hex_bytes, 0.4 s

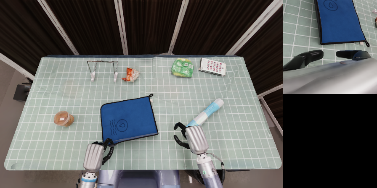R 154 633 66, -70 66 25, 1 -35 94, 23, tips 5 101 108, -6 123 136, -12 84 79, -28 86 69, -45 90 61. L -137 684 10, 68 62 40, -9 -46 88, 9, tips -8 100 104, 11 117 140, 15 85 83, 32 86 77, 51 89 73. Camera 751, 0 93 38, 100 0 0

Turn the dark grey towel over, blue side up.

7FE8007FE7F9804801AF780080080080080080080080080080080080080080080080E7D48138218027D3FFF800800800800800800800800800800800800800800800
